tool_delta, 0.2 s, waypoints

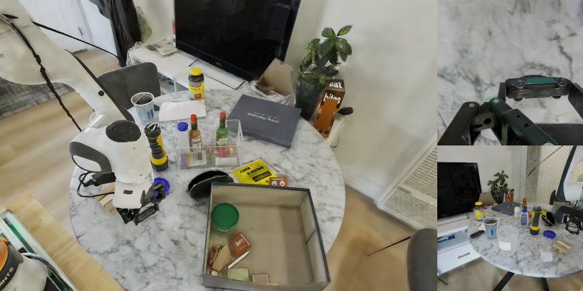R -212 691 381, -4 100 -3, 73 5 68, 72. Camera 743, 1 71 71, 100 -2 0

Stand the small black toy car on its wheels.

R502514498495526516459
